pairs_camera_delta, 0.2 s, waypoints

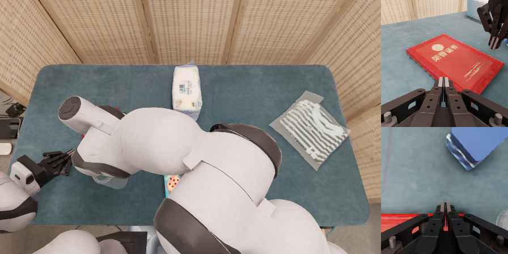R -265 62 858, 13 34 93, 19 91 -36, 1. L -453 101 841, 48 -49 72, 83 52 -20, 1. Camera 868, 1 -36 -93

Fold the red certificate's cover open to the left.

R: position x=-2 y=+4 z=+10 rotation rx=+0.0 ry=-0.1 rz=+0.0 grip=-1 | L: position x=+2 y=+4 z=+11 rotation rx=-0.4 ry=-0.4 rz=+0.4 grip=-1
